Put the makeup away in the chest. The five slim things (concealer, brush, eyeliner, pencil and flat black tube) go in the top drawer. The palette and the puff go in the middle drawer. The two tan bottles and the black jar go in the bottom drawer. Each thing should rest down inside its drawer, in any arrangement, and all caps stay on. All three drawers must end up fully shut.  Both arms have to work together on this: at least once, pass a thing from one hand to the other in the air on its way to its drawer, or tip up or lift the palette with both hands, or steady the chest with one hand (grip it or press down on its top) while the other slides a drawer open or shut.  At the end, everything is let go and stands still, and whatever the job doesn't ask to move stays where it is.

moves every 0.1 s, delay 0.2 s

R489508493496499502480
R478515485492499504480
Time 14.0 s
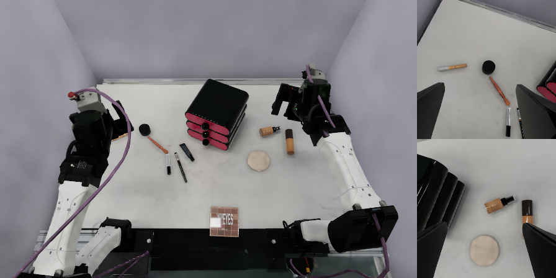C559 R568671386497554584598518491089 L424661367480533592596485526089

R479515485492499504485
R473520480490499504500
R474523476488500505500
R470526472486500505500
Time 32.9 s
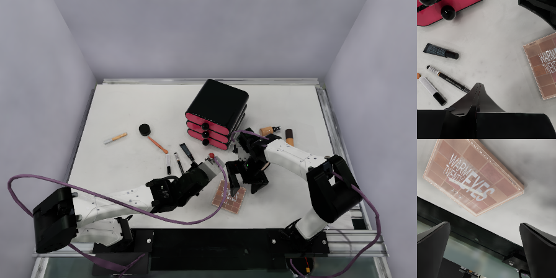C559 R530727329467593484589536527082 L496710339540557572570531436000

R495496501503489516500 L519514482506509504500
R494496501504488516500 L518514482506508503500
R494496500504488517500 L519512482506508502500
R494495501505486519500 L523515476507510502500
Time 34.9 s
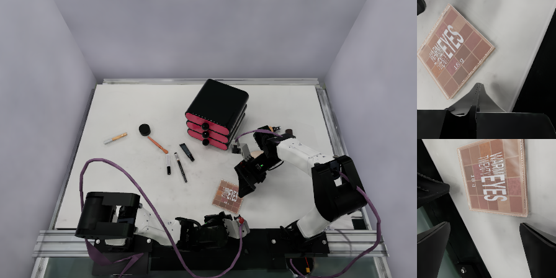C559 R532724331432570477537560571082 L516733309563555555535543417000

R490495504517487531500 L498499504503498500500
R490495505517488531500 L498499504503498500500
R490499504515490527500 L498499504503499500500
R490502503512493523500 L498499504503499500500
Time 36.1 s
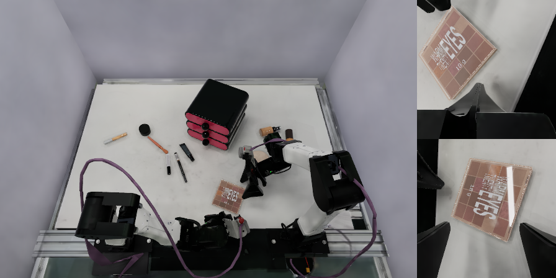C559 R530727333416549478502545589082 L517732309563554556536544417000

R494497499499501509500 L498501502
R494497499499501509500 L498500502
R495497499499501509500 L498500502
R495497499499501509500 L498500502
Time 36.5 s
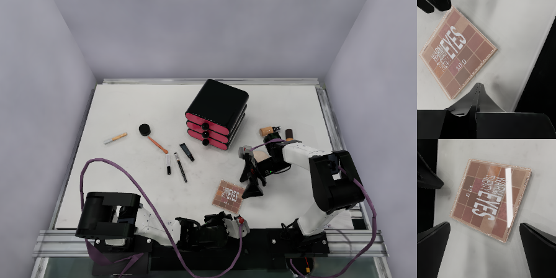C559 R530727333415548478502544590082 L516733309563553556536545418000

R495497499498501509500
R495497498498500508500
R495497498498500508500
R495497498499500508500
R495497499499501508500
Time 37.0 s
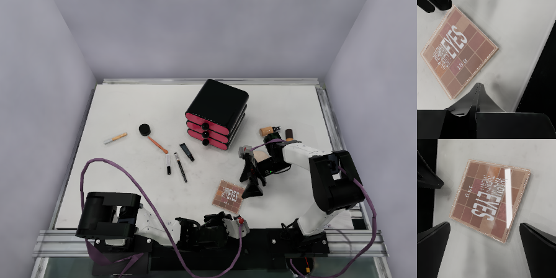C559 R530727333415548478502544590082 L516733309563553557536545418000

R495497499499501508500
R495497499499501508500
R495497498498501508500
R495497498498501508500
R495497498498501508500
R495497498498501508500
R495497498498501508500
R495497498498501507500
R496497500499500506500
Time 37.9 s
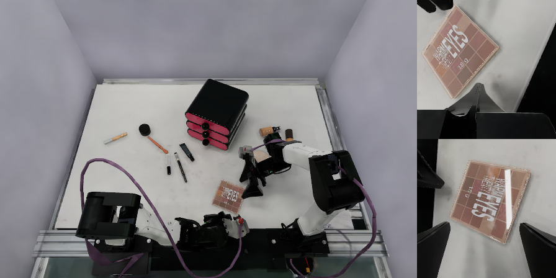C559 R530727333414546478501545590082 L516733310562553557536546419000

R497497500500500504500
R498497501500500503500
R498497501
R498497501
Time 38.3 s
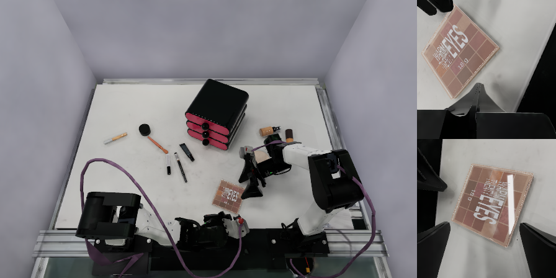C559 R529727333413544478500545589082 L516733310562553557536546419000

R498504501500501502500 L502505505
R498509502500502502500 L504510510500502500500
R498509501500502502500 L504511509
R498510502 L503513506
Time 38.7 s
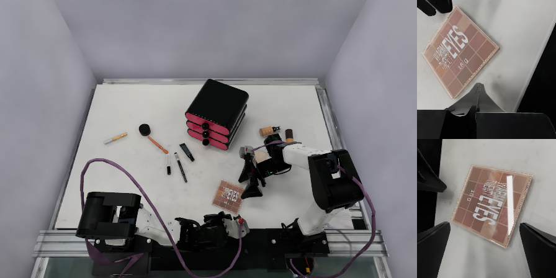C559 R529729332412543478500545589082 L516734311562553558536546419000

R498510503 L505511501498503499500
R498508503 L506508498498503498500
R500508501499501501500 L503509498498503500500
R501506501499501500500 L501508498498502501500
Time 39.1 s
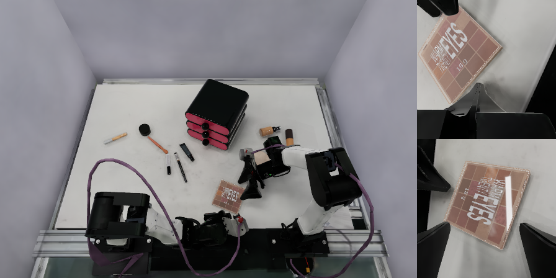C559 R529732333412543479500544590082 L516737312562553558535547419000

R502509500499501498500 L501509498497502501500
R504511499500500496500 L498511497497502503500
R505513499500500494500 L496513497497503504500
R507516498500500492500 L493516496496503506500
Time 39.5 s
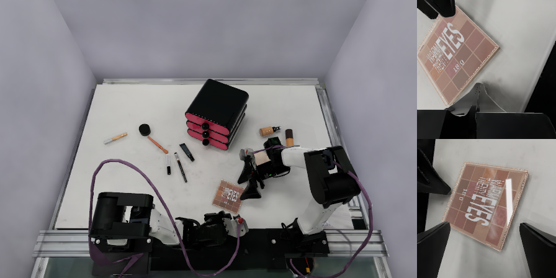C559 R529732333411541480500544590082 L516738312563552558535547419000

R507516498500500492500 L493516496496503506500
R507516498500500492500 L493516496496502506500
R507516498500500492500 L492516496496502506500
R507516499500500492500 L492516497496502506500
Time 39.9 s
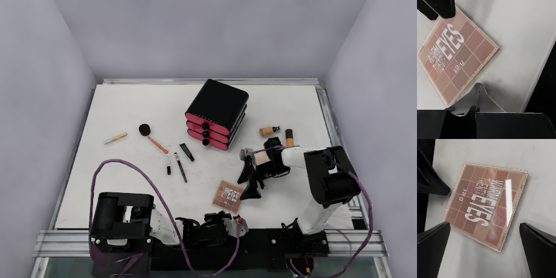C559 R529732333411541480500544590082 L516737312563552558535547419000

R507516499500500492500 L493516496496503506500
R508516499500500492500 L492516496496503506500
R507516499500500492500 L492516496496502506500
R507516498500500492500 L492516497497502506500
R507516498500500492500 L492516497497502507500
R506517497498500492460 L492516497497502507500
R506519495497500492460 L491516497497502507500
R504518493494500492461 L491516497497502507500
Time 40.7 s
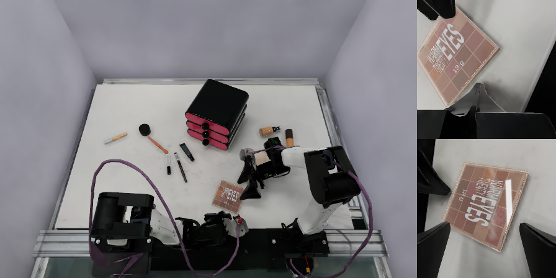C559 R529733333412542480501544590057 L516737312563552558535547419000

R502513492493501494488 L490516497497502508500
R501513489492500494493 L489517498497502508500
R500513487491500494500 L488517498498501508500
R501513487492499494500 L488517498498501508500
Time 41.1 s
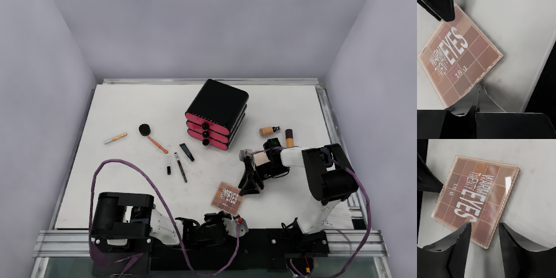C559 R529734334412543480502546589032 L516737312563552558535547419000

R501513487493499494500 L488517498498501508500
R496499488493498500500 L488517498498501508500
R491486489492498506500 L488517498498501508500
R491485489492498506500 L488516498498501508500
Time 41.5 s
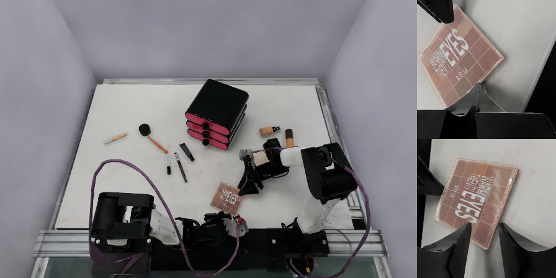C559 R529734333411541480503549587031 L516737312563552558535547419000

R491485489492498506500 L489516498498501508500
R491483489492498506500 L488517498498501508500
R491481489492498506500 L488516498498501508500
R491478489491498506500 L488516498498501508500
R491476488491497506500 L488517498498501508500
R491474487490497506500 L488517498498501508500
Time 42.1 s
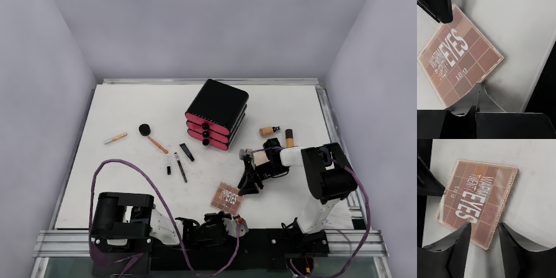C559 R528733334411540479503550587032 L516737312563552558535547419000

R491472485490497505500 L488517498498501508500
R491471483489498505500 L488517498498501508500
R491470481488498505500 L488516498498501508500
R491468478487497505500 L488516498498501508500
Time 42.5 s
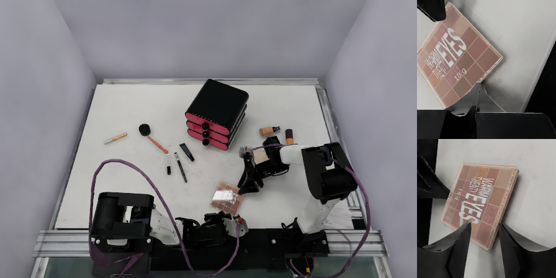C559 R528731334411539478502552586032 L516737312563552558535547419000

R491467476485497504500 L488517498498501508500
R491469471484497503500 L488517498498501508500
R492470465482497503500 L488516498498501508500
R493474463483497502500 L489516498498501508500
